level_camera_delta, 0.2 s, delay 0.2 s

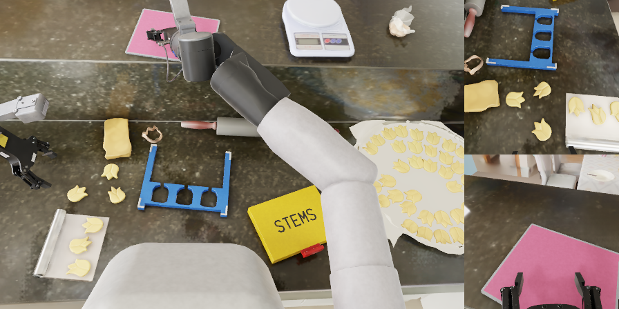R -92 574 738, -28 48 83, 95 1 32, 70. L -336 730 442, 50 87 3, 7 0 -100, 70. Camera 846, 7 82 57, 100 -9 0

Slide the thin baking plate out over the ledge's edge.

R501507506500500500500 L500500500
